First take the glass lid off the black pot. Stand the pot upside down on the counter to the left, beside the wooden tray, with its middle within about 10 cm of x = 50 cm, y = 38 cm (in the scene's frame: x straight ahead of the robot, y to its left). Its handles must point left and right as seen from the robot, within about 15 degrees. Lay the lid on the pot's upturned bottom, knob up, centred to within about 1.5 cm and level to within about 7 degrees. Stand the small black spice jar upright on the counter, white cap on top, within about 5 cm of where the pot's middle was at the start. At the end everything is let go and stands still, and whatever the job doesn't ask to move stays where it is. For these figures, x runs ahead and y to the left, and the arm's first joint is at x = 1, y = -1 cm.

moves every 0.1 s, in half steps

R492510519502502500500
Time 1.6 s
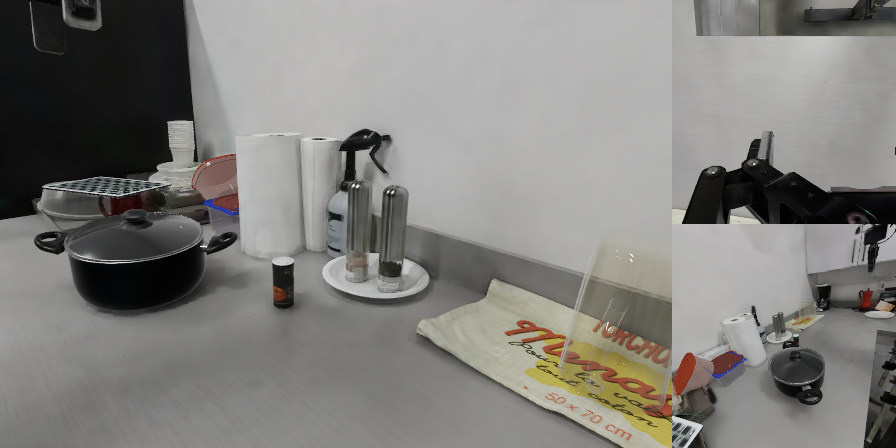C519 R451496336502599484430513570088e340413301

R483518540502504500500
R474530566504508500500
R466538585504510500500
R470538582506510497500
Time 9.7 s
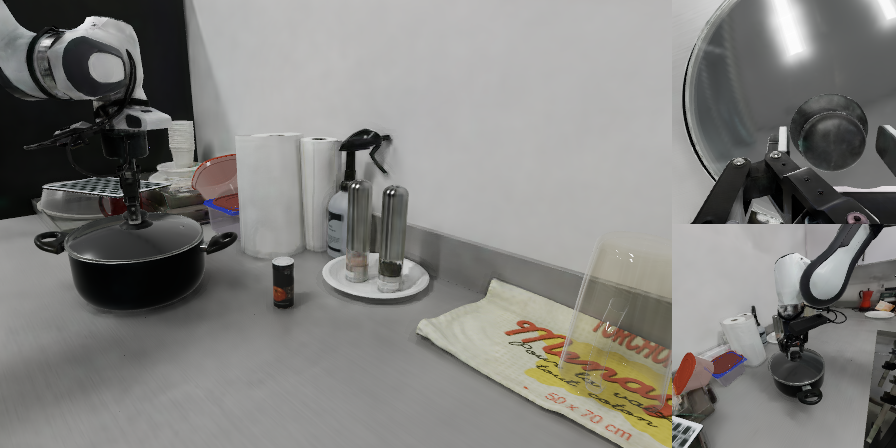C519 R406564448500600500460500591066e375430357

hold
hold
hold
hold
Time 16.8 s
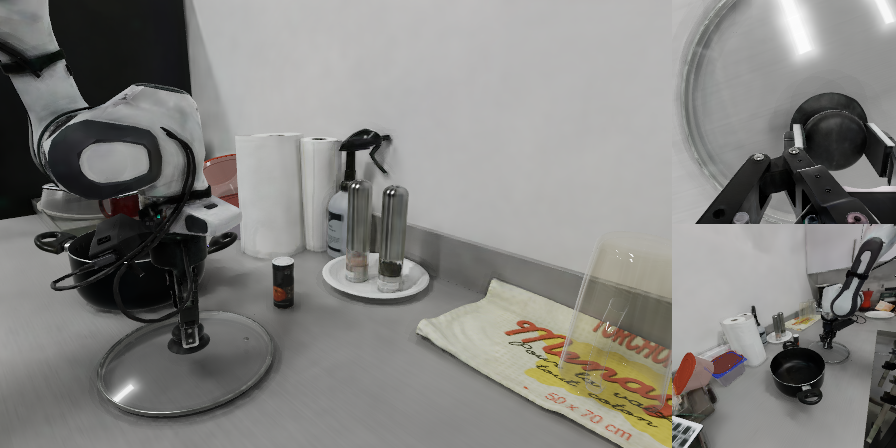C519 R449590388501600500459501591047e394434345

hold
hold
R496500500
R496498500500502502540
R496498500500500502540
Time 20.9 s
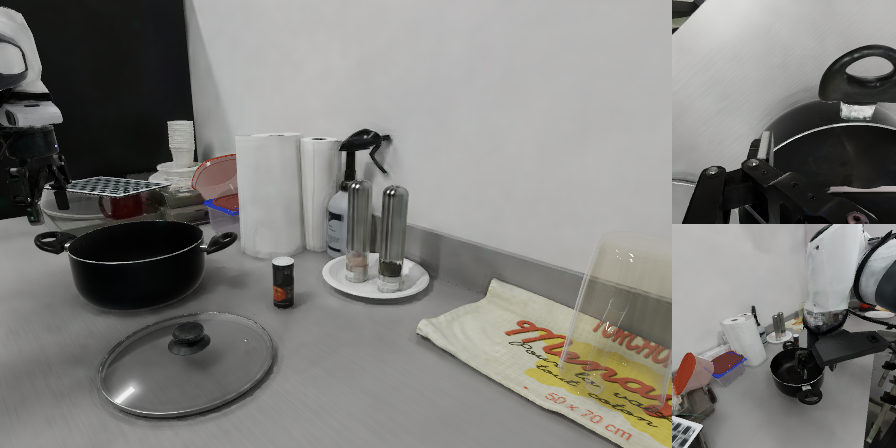C519 R374563436507600502491498600088e359421348

R458500535497508492500
R467500528497506492500
R473498526495506493500
R476498521497504492500
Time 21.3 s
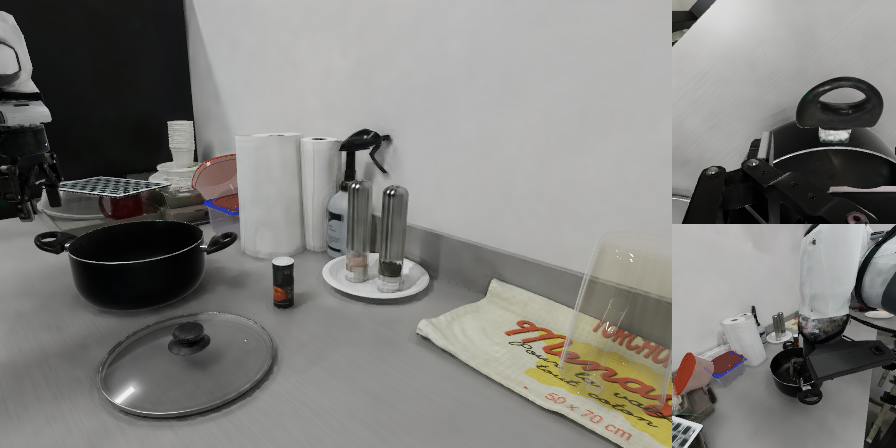C519 R366563441507600502493499600088e357422351

R482498518497504492500
R486498516497504492500
R488498514497504492500
R489496511497502492500
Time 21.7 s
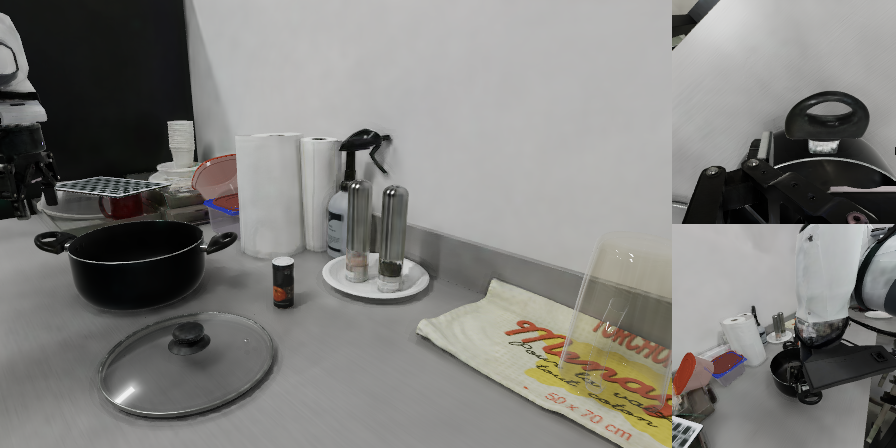C519 R363563443507600502494498600088e357423352

R489496511497502492500
R491496509497502492500
R495498507497504492500
R499498504497504492500
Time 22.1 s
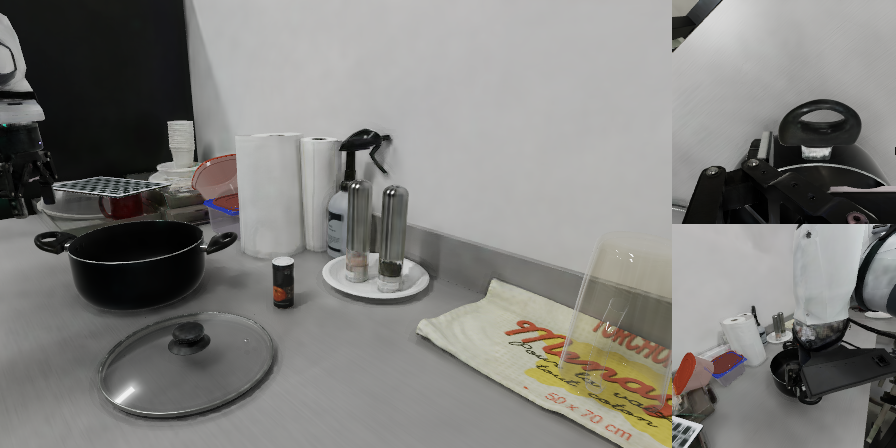C519 R361563445507600502493498600088e356423353

R502498502497504492500
R504498501497504492500
R504496501497504492500
R504496500497502492500
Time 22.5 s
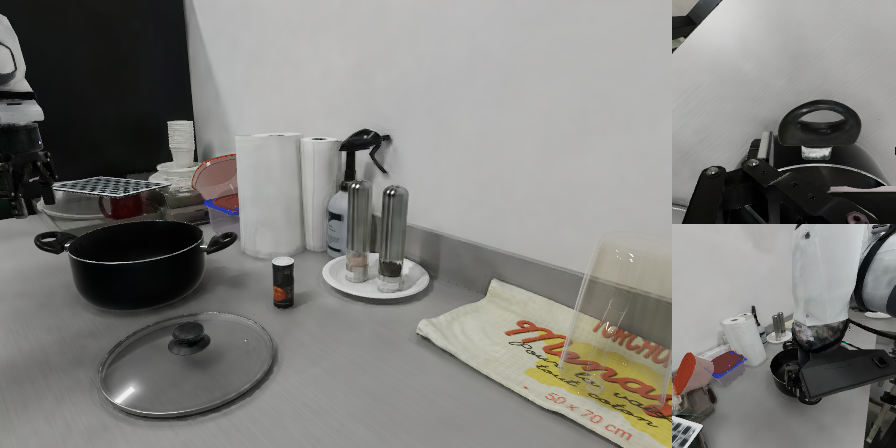C519 R361563445508600501494499600088e356423353

R502498502497502492500
hold
hold
R506500499
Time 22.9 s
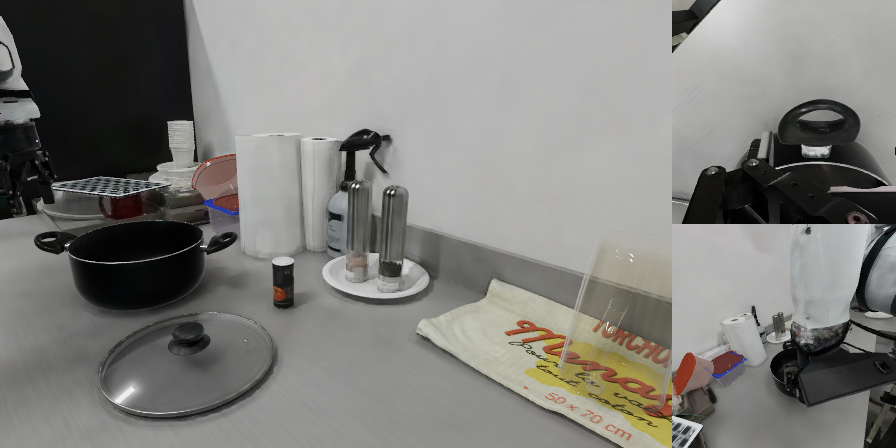C519 R361562445511599500494500600088e356423354

R506500499
R504500500
hold
hold
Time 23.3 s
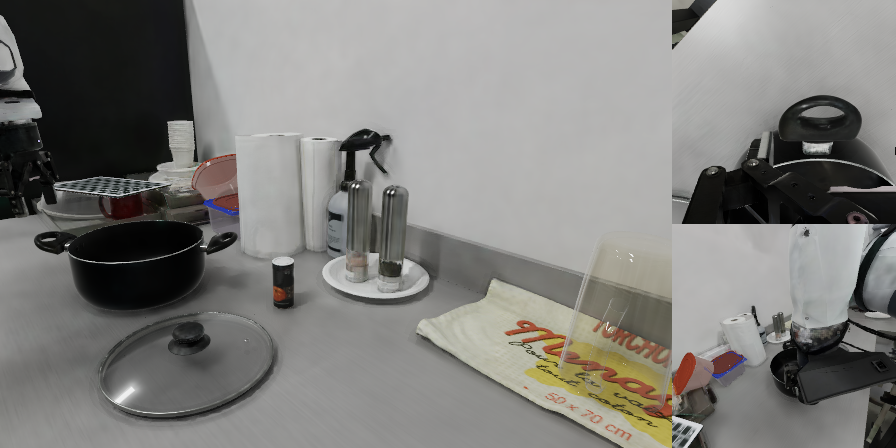C519 R362562445511599500495500600088e356423354

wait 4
R500512500
R498524500500502502500
R498544500
R497558504502504502500
R495574509504504501500
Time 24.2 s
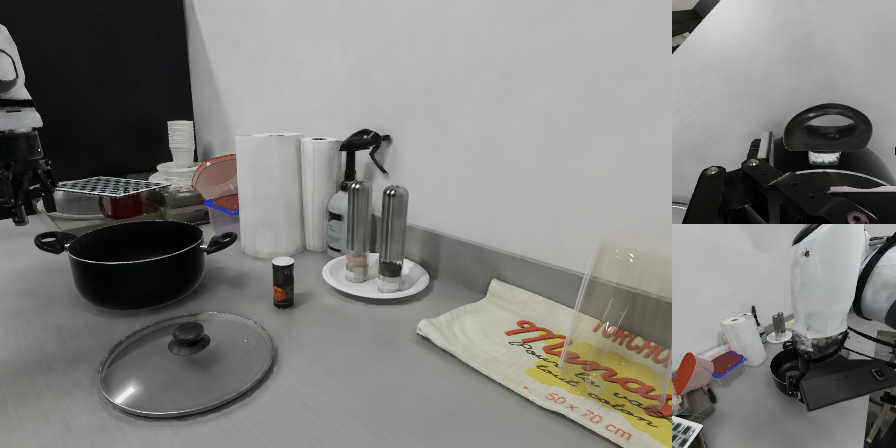C519 R362567444511599499495502600088e356425357

R495582511504506501500
R495562511504504501500
R504556514
R512546515
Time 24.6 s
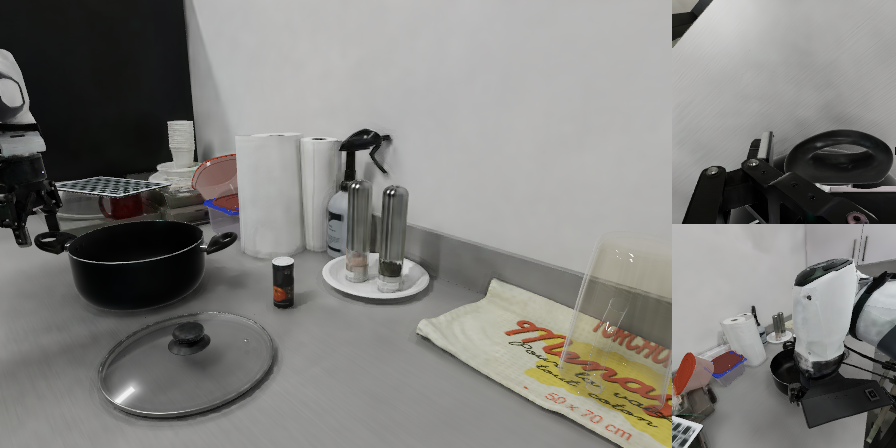C519 R362577444511599498497502600088e357430363

R518540514
R514530512
R515522510
R515514510
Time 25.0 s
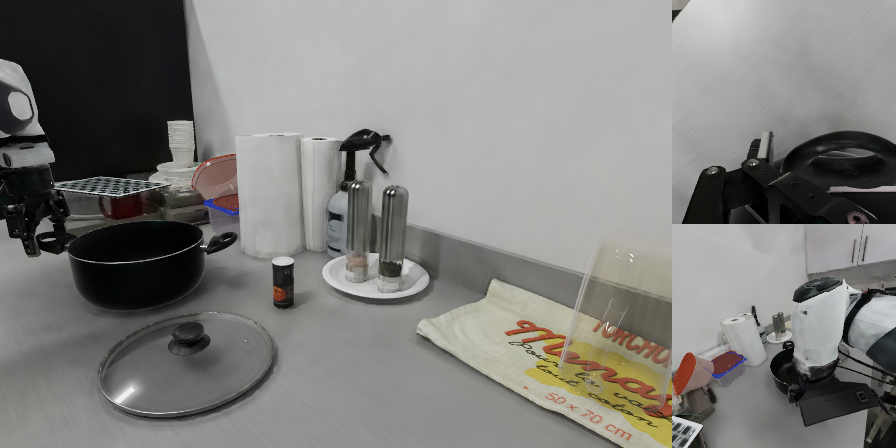C519 R365582444511599498497502600088e358432366

R517510510
R517508510
R517506508
R517508506
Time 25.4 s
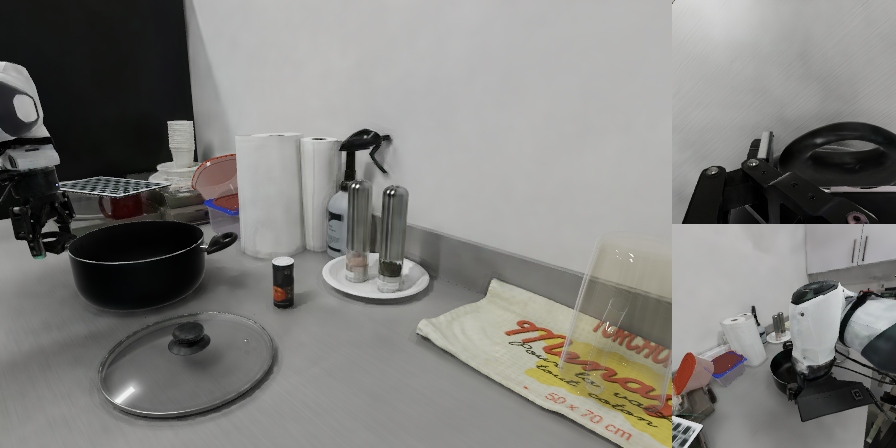C519 R367582445511599498498502600088e359433367

R517508506
R513506506
R511506507
R509504507
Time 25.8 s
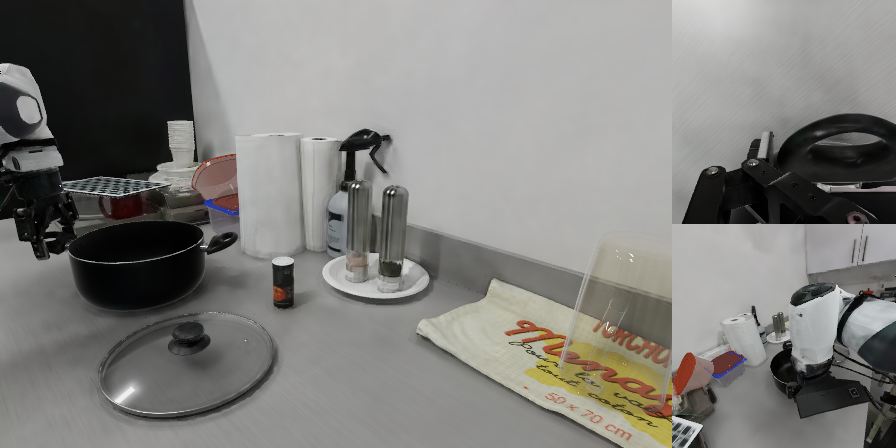C519 R368583445512599498499502600088e359433367

R507504505
R505504505504498503500
R505502505504498503500
R505502505504498503500
R505502505504498503500
R502502504
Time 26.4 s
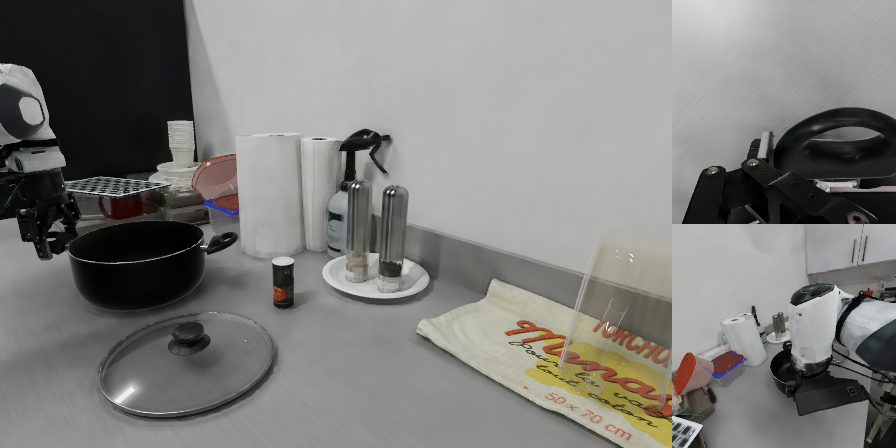C519 R369583445511599499499501600088e360434367

hold
R496502499
R494500499
R494498497
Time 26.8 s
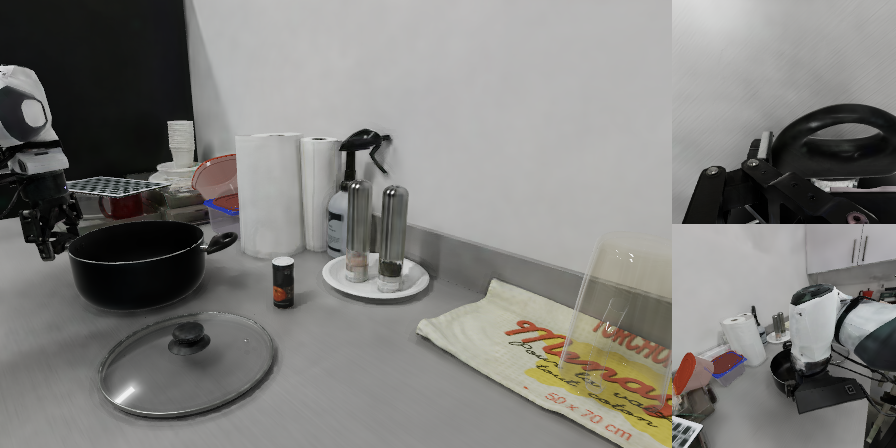C519 R370584446511599500498500600088e360434367

R496498497
R498498496
R498498496
R500498496
R500498496
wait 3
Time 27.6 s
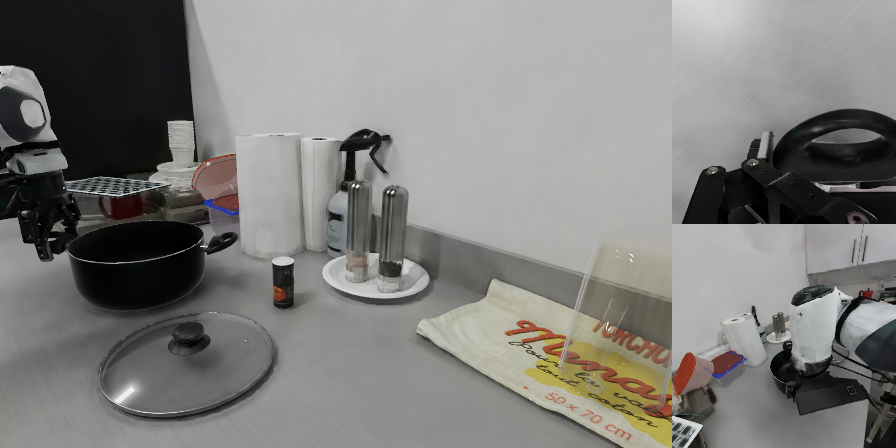C519 R369584446510599500498500600088e360434367

hold
R500496500500500500460
R500496500500500500460
R500496500500500500460
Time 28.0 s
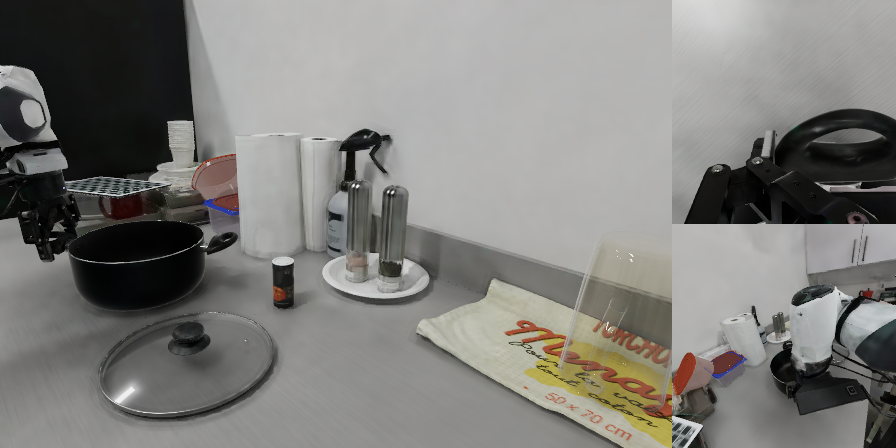C519 R369584446510599500498500600084e360434367

R500496500500500500460
R500496500500500500460
R500496500500500500460
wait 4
R500474500
R500450500
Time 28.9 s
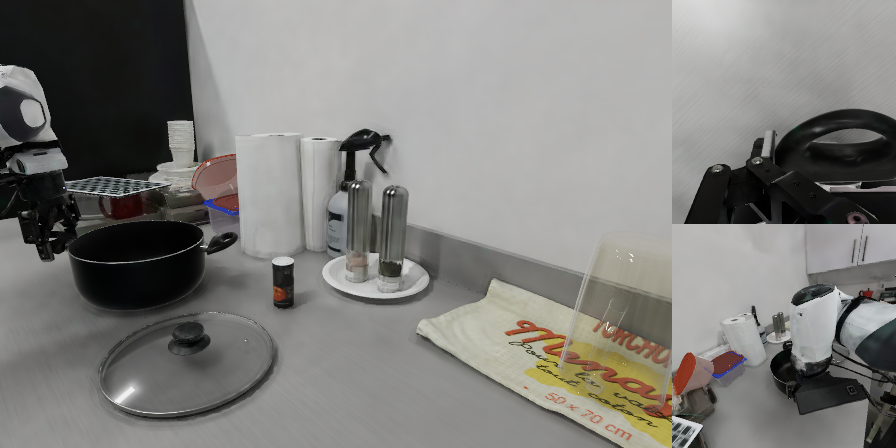C519 R369583446510599500498500600084e360433366

R502416500
R502386498
R506358497
R507340493
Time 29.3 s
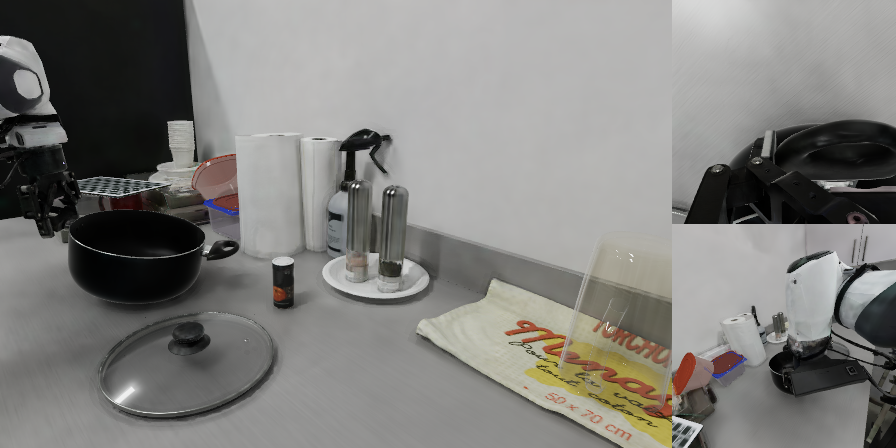C519 R371570447510599501498500600085e359427359

R515336490
R519336490
R523352489
R525364493
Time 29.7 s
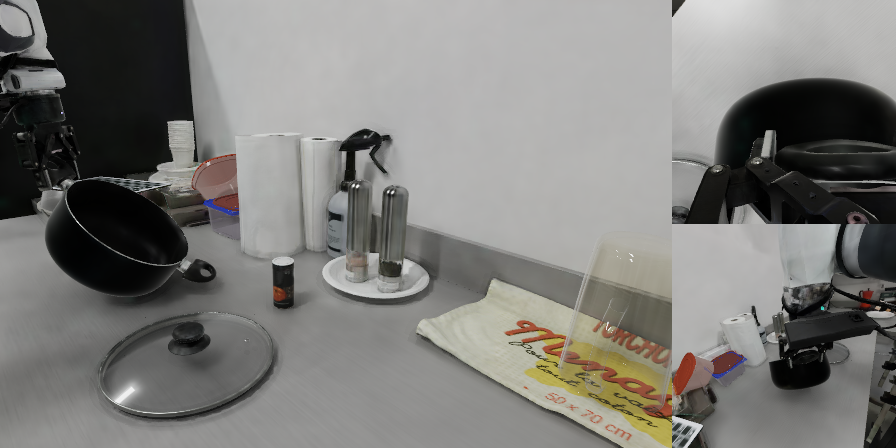C519 R375547446511599501498500600085e357419346

R526378497
R527384505
R524382515499508506490
R519378526499518512490
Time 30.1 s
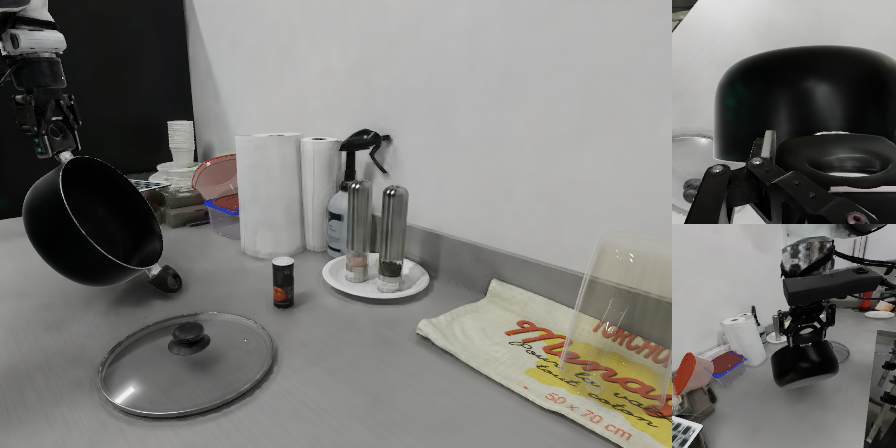C519 R378533444510600499500501600085e355416338

R498374549503528522490
R478374567503534528490
R456398582506534530490
R441422590506536530490
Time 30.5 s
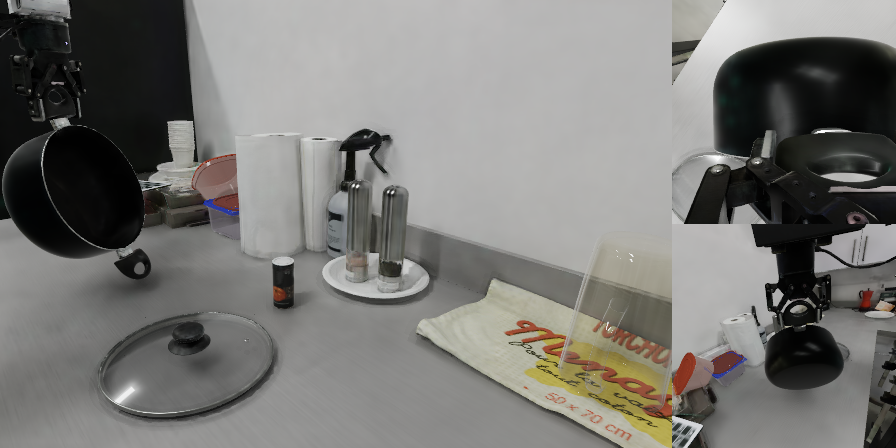C519 R375518449497600501514500599084e355416336

R438450586505532526490
R430472589505534528490
R427484592505534528490
R430488589505532526490
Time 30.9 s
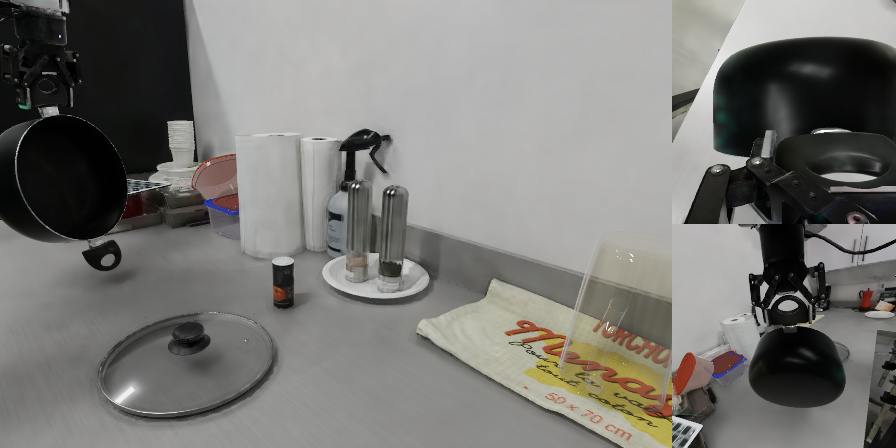C519 R366515456485599505528500596084e355417339

R429486595505534522490
R426484600506536517490
R422484604508536515490
R419482607507536511490
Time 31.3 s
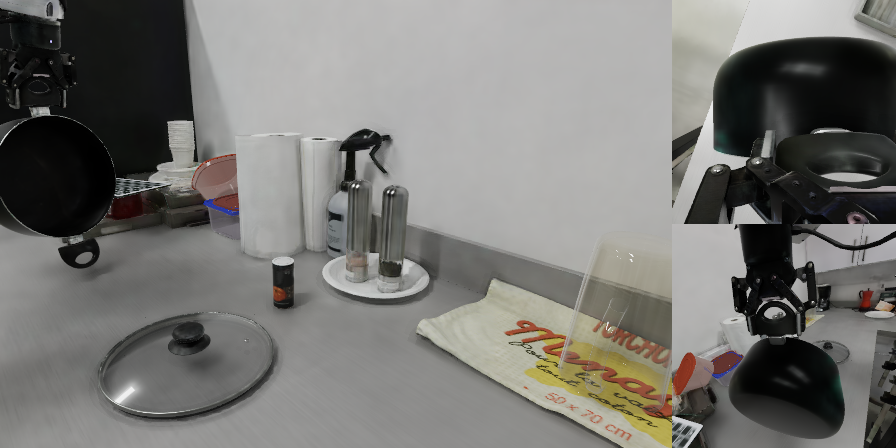C519 R356516465479597509541501591084e355419344

R417484607505538507490
R415482607503540506490
R437484590502530504490
R441486590502530502490
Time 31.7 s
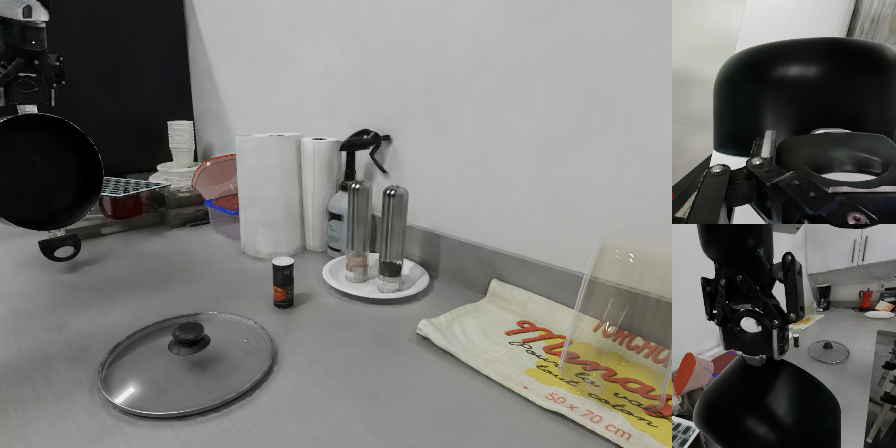C519 R344515474478597512554502584084e354421350

R443486592504532500490
R441486596504534500490
R447486589504528500490
R452488583504526500490
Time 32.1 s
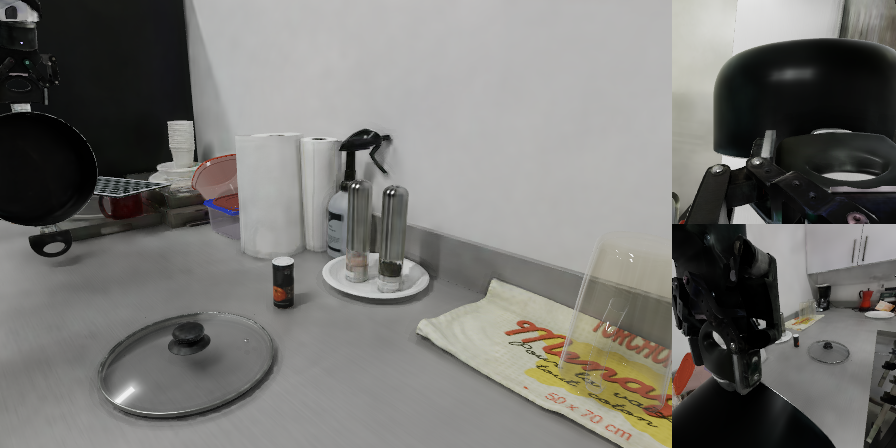C519 R336515481479597515563502577084e352423354

R459488578504524500490
R467488573504522498490
R472486568504520498490
R475486561504518498490
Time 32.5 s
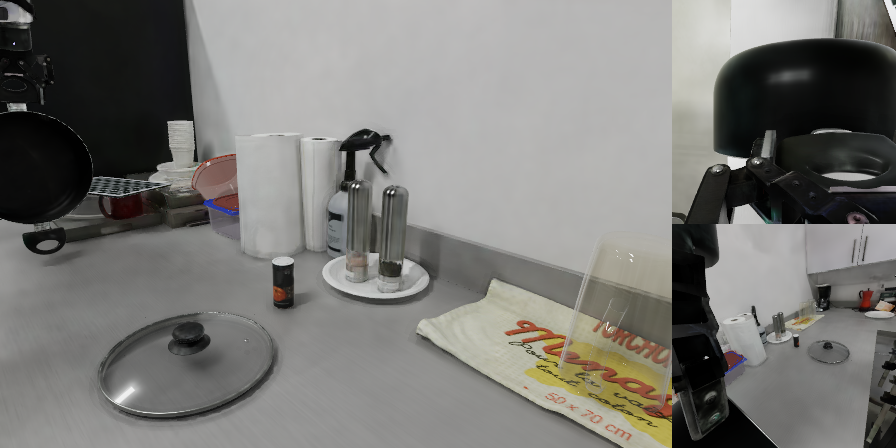C519 R331515485481597516569502573084e351425358

R479486557504514500490
R483488555504510500490
R484488552504508498490
R484488550504508498490
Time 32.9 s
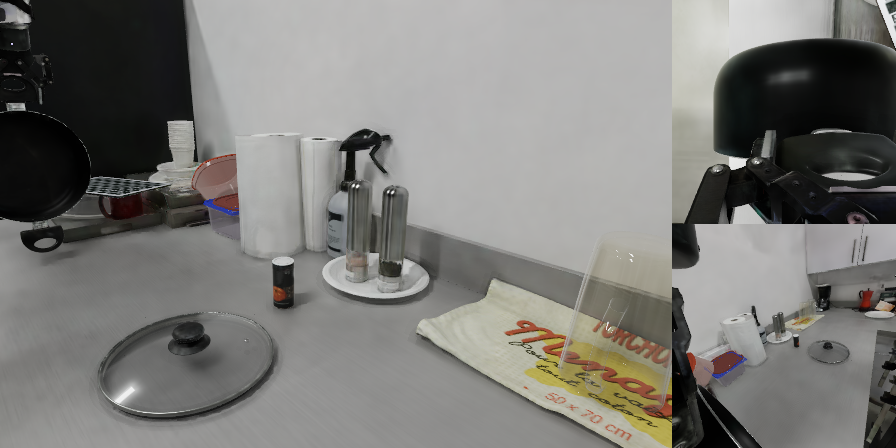C519 R329515488481597517570502571084e351427360

R486488548504508498490
R487488544502508498490
R491488539502508498490
R495488537502508498490
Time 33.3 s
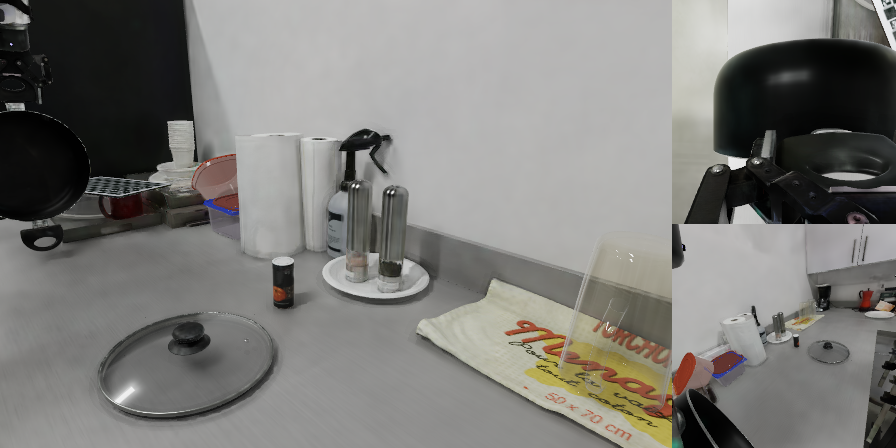C519 R328515490481597517570502571084e350428361

R496488535502508498490
R498488532502506498490
R498486531502506498490
R496486529
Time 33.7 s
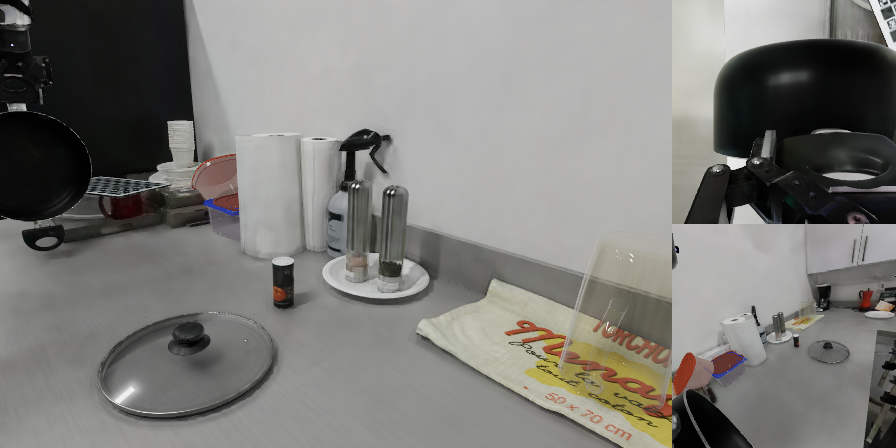C519 R328516491482597517571501570084e350429362

R497484525
R498484518
R501486512
R502492504
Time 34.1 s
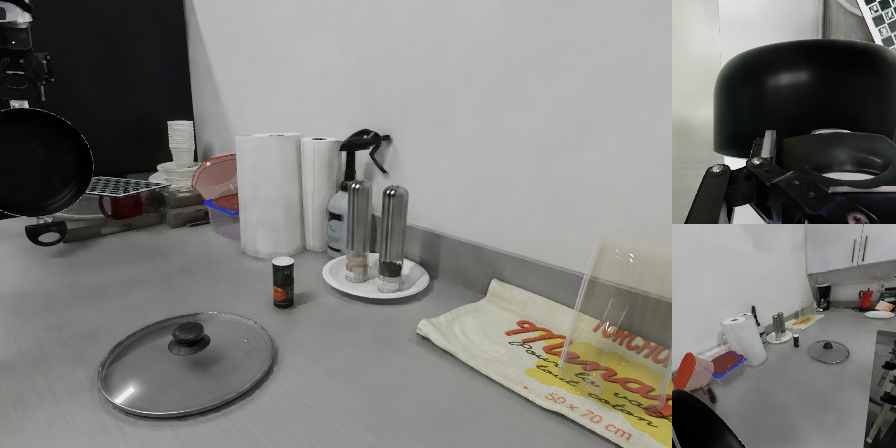C519 R327514494482597518572500569084e349430364

R502496498
R501502496
R499502494
R500502496
R500502496
R500502496
R500502496
R500502496
R500502496
R500502496
hold
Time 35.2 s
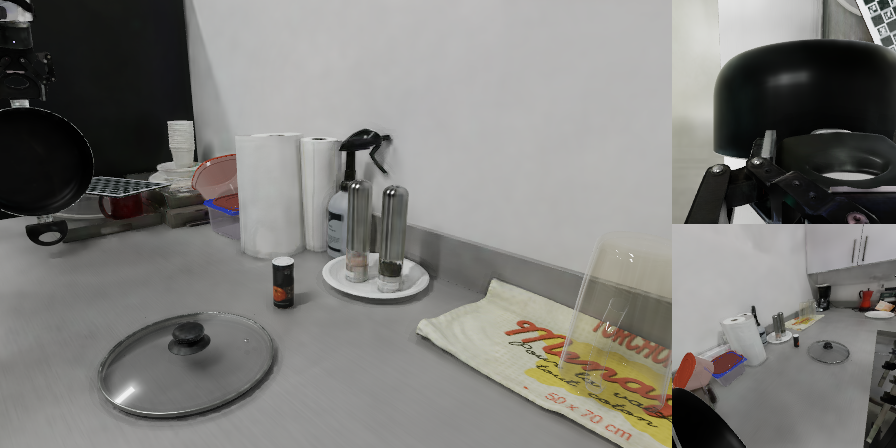C519 R327514494482597518572501569084e349430364

hold
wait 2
R500512500
R500528500
R500542500
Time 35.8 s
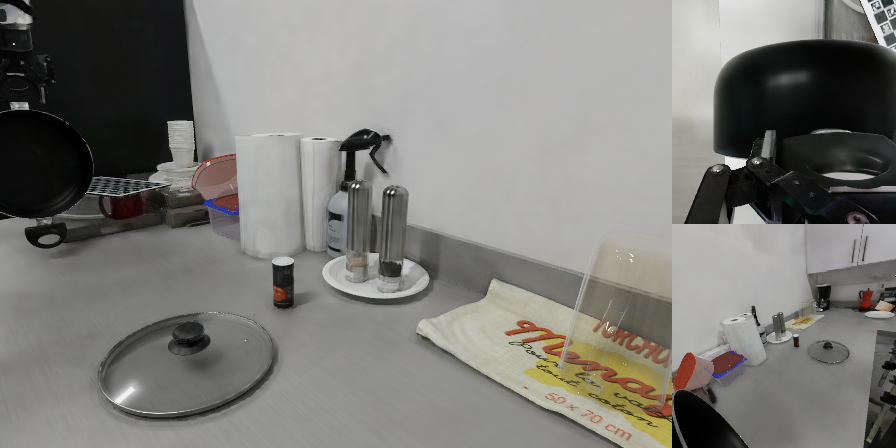C519 R327516493482597517572501569084e349430364

R502552502
R502552504
R503548506
R510532501506500503490
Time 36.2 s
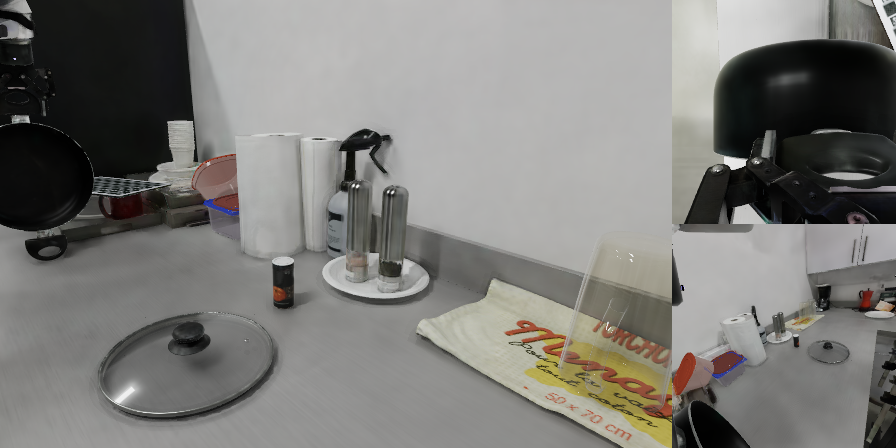C519 R327522492482597517573501569084e350431365

R516516496509498505490
R531510476511498511490
R545508456514498514490
R562506434519498520490
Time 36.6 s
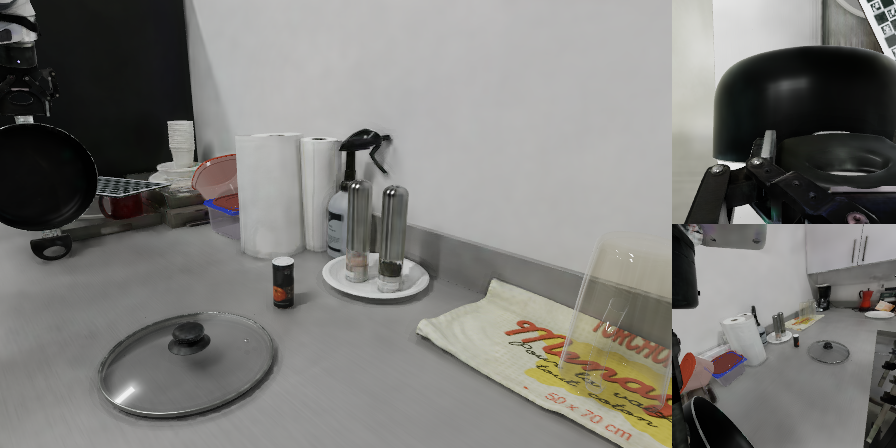C519 R329522493478595524573500568085e351429362

R572508416523498523490
R565512421518498518490
R566516415520498518490
R564520411520498518490
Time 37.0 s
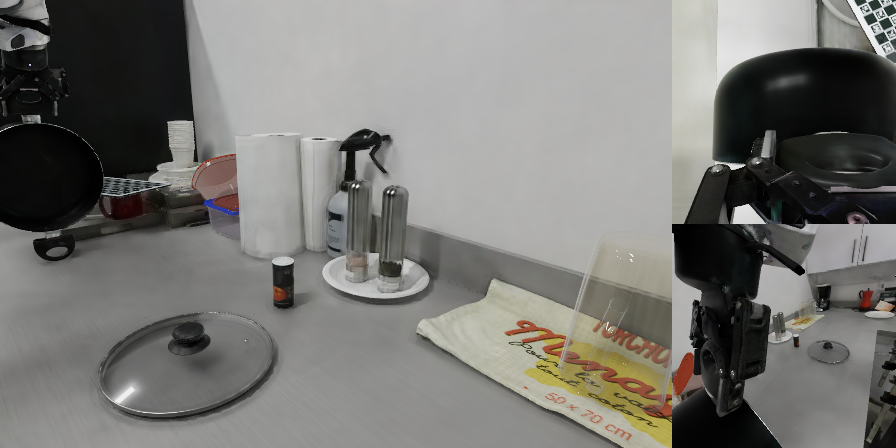C519 R339520485468588534573500569085e354422352

R558522414521500520490
R565526409521500520490
R567528407521500520490
R569530405521500520490
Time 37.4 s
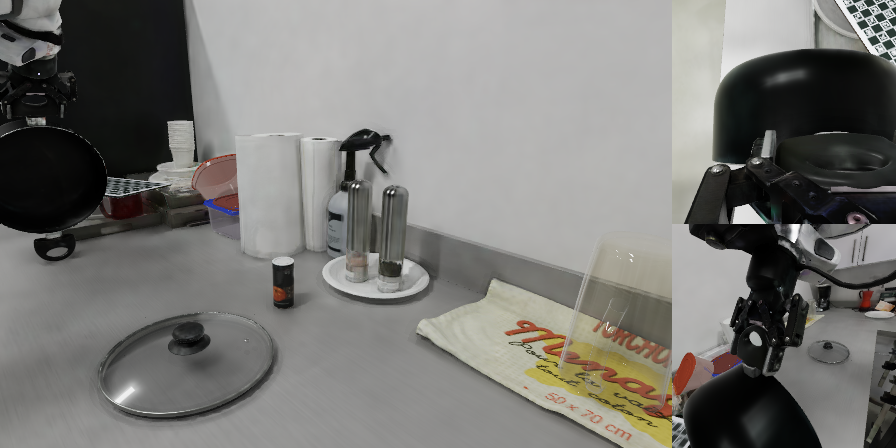C519 R348520475458579544573500569085e356418343

R569538405518500516490
R567544405514498512490
R567548407511498511490
R548542430507498509490
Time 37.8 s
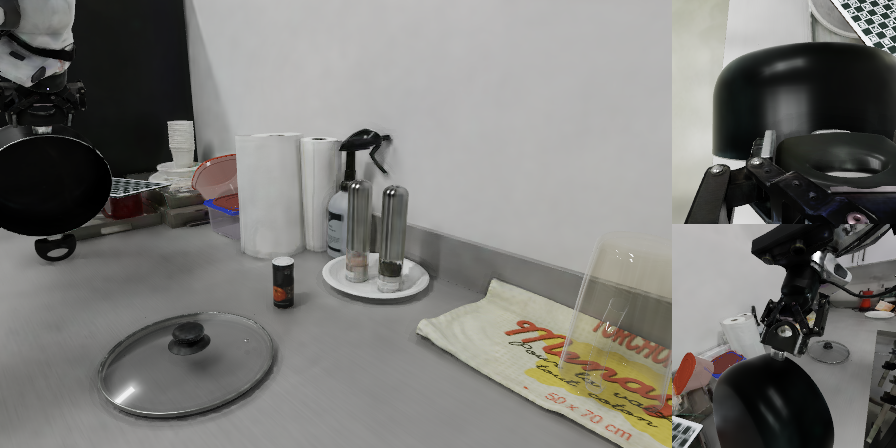C519 R358523464453573550573499569085e356416337

R546546434505498505490
R546550434
R552554429
R539548441
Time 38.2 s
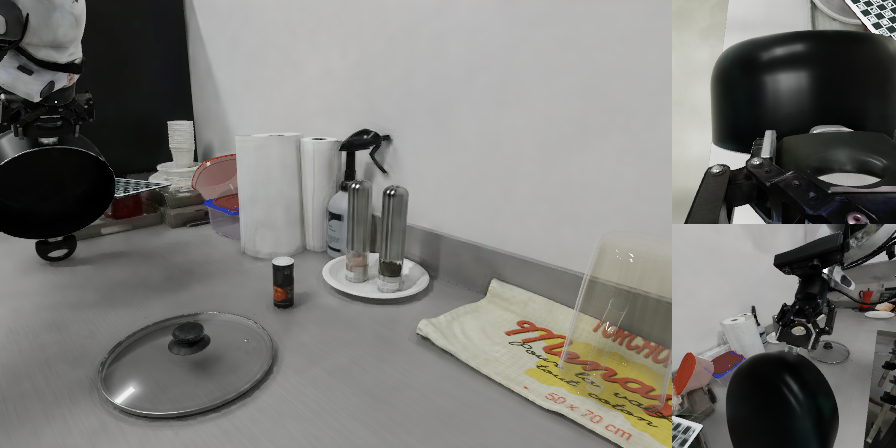C519 R365528456453572551573499569085e357415334

R541552441
R541554441
R546560436
R534550447
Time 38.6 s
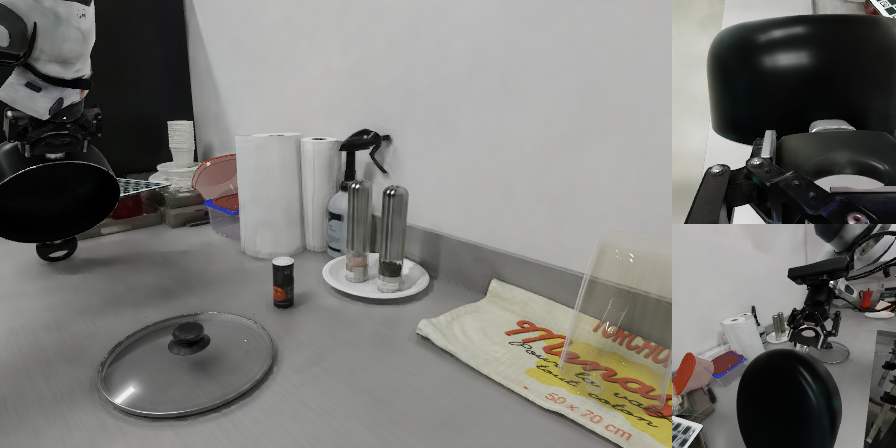C519 R373534448454572551572498569085e358415333

R534554449501500506490
R535556453501500508490
R540564449501500508490
R529554460501500508490
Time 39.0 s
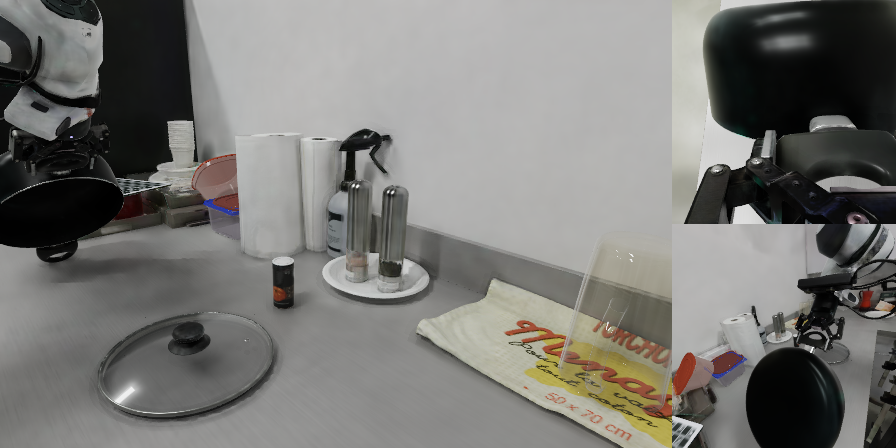C519 R379541440454573551573498569085e361416334

R526566467501500508490
R519576471503500508490
R519590473503500508490
R510576483501500508490
